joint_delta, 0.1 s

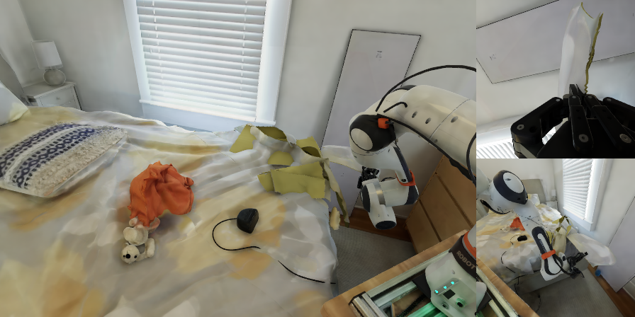R joints 10 80 -26 -111 -145 95 132, 564 -325 18, 83 -55 4, 19 22 -96, 5. Camera -68 646 712, 75 -35 -56, -40 -91 4

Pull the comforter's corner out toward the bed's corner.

R566458462409512502401495
